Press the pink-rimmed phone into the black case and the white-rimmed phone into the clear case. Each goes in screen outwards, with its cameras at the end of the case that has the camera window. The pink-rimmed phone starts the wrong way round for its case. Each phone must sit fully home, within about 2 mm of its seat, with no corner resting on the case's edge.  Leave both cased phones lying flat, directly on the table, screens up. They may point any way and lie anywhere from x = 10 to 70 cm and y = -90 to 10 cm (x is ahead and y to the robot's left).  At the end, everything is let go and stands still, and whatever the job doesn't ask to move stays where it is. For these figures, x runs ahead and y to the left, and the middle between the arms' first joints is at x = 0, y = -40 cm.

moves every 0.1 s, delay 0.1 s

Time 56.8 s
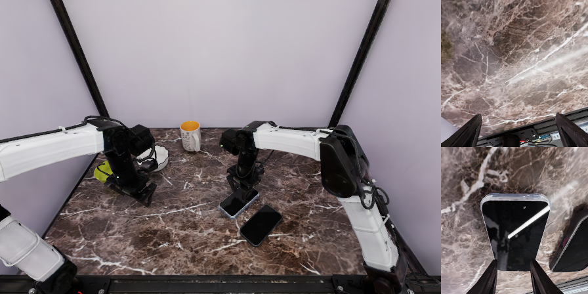C540 R514655364490599488570498428041 L433638351499600498590500457093

R500517498
R501521497
R499520499
R497517501
R497517501
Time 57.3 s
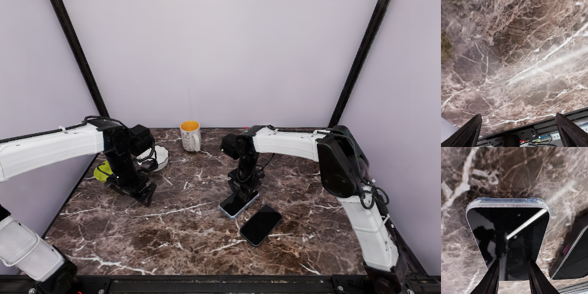C540 R515659363491599487570497428039 L433638351499600498590500457093

R498515500
R499513500
R499512500
R499512499
R499512499
R499512499
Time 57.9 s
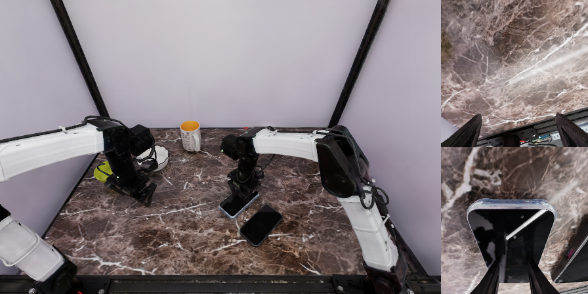C540 R515659364491599488570498428039 L433638351499600498590500457093

R499511500
R499510500
R500508499
R500507499
R500507499
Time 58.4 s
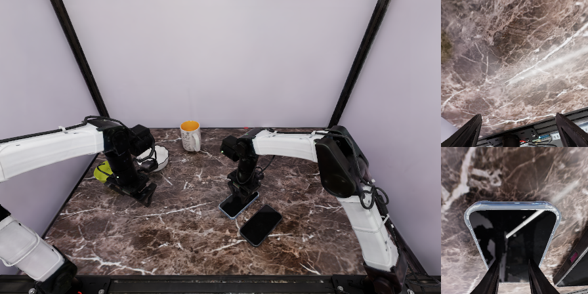C540 R515661364490599488570498428039 L433638351499600498590500457093

R500507499
R500506499
R500506499
R500506499
R500506499
R500506499
R500506499
R500506499
R500493499
R500480499
R500458499
R500437499
R502433497
R508441491
R518461482497500497514
R522467479498500497514
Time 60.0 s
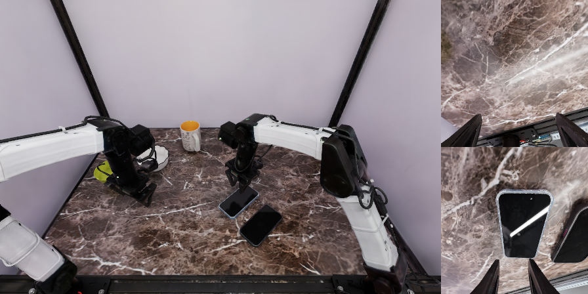C540 R513649365490599489570499428041 L433638351499600498590500457093

R521465481500500500537
R522463480501500501528
R517464485502500502533
R513467488502500502515
R509472493502500502510
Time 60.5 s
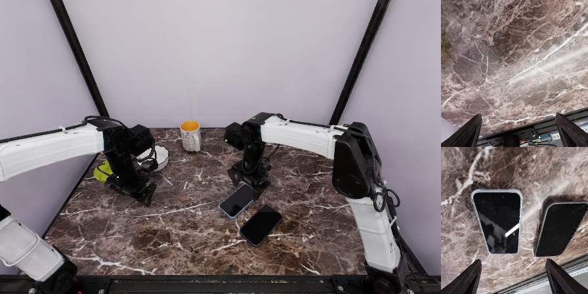C540 R519645360492599486570495428089 L433638351499600498590500457093

R507476494
R506477495
R506476495
R506476495
R506476495
R505477496
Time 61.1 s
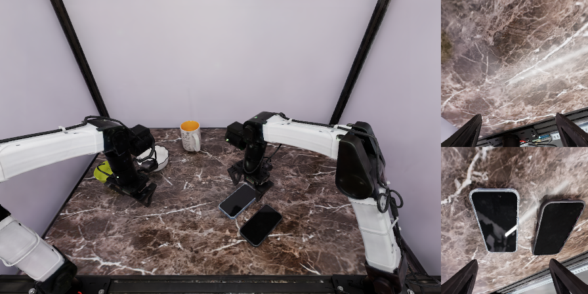C540 R520644359492599487570496428093 L433638351499600498590500457093

R504483497
R502492498
hold
R498502502
R498502503
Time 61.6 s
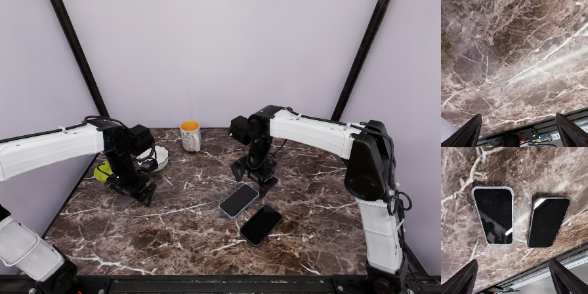C540 R521638358491599488570497428093 L433638351499600498590500457093

R497502503
R497502503
R497501503
R498502502
R498503502
R499504501
R499504501
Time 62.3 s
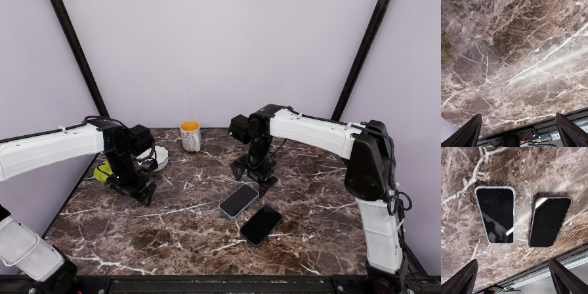C540 R521638358491599488570498428093 L433638351499600498590500457093

R500503500
R500503500
hold
hold
hold
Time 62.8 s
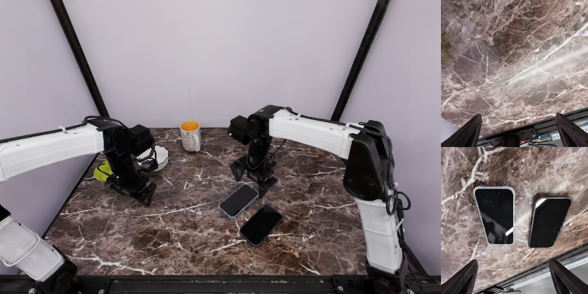C540 R521638358491599488570497428093 L433638351499600498590500457093

hold
hold
hold
hold
hold
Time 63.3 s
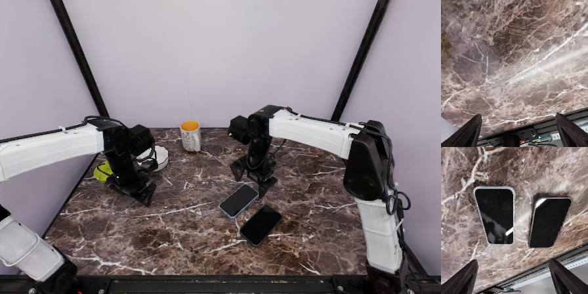C540 R521638358491599488570497428093 L433638351499600498590500457093

hold
hold
hold
hold
hold
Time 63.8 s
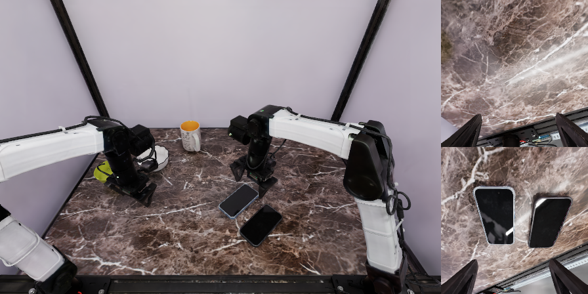C540 R521638358491599488570497428093 L433638351499600498590500457093

done
